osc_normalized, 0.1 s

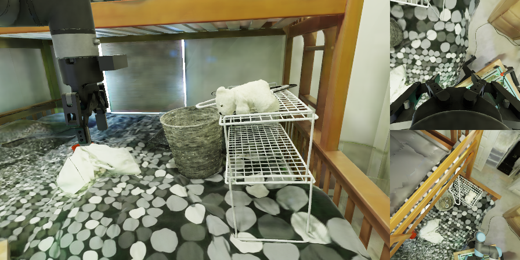R 352 25 371, 2 -1 -100, -59 -81 0, 85. Camera 250 -473 532, 56 76 -32, 80 -60 -3

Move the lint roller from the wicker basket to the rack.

[0.126, 0.108, 0.006, -0.008, -0.042, 0.104, -1.00]
